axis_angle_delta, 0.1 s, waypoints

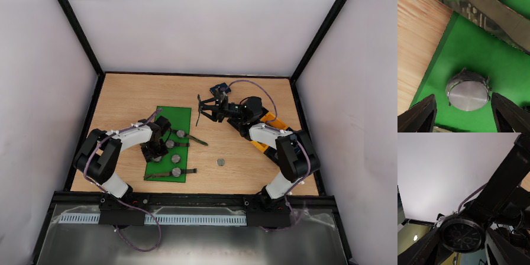R 297 -12 300, 2 99 13, 9 13 -99, 44. L 202 189 28, -3 2 -100, 48 -88 -3, 56. Camera -203 19 972, 50 -2 -87, 1 -100 3

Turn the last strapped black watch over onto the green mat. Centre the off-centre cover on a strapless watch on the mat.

right position: 0.0 0.0 0.0; rotation: 0.42 0.64 0.65 0.2; gripper: 3.4
left position: 0.3 -0.3 1.9; rotation: -0.34 -0.90 0.29 0.9; gripper: 5.6
